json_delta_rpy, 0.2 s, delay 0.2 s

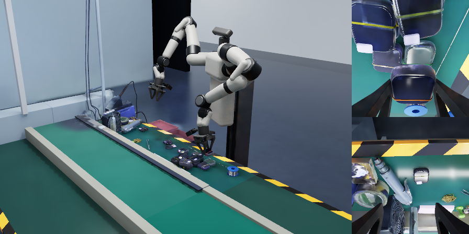R 305 -312 183, 29 10 -95, -35 94 -1, 56. L 219 313 78, -10 18 -98, -88 -47 1, 44. Camera 900 1768 842, -31 -89 -34, -94 33 0

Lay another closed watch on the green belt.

{"right": {"grip": 0.63}, "left": {"position": {"x": 27.5, "y": -7.1, "z": 4.5}, "rotation": {"roll": 0.2, "pitch": 0.1, "yaw": -3.8}, "grip": 0.00}}
